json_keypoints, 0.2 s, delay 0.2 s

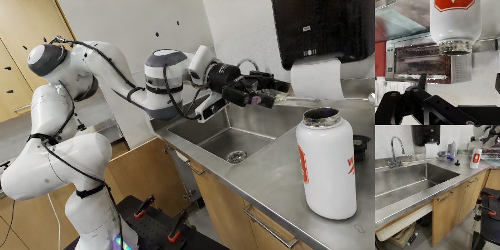R 331 -463 274, -7 -91 -42, 100 -8 0, 88. Camera -67 -581 400, 65 69 -31, 61 -72 -32
{"arm": {"points": [339.6, -354.3, 323.9, 277.5, -459.0, 274.1, 385.1, -467.1, 273.8]}}

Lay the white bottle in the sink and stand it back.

{"arm": {"points": [338.4, -398.8, 284.1, 276.0, -503.3, 234.1, 383.6, -511.6, 233.7]}}
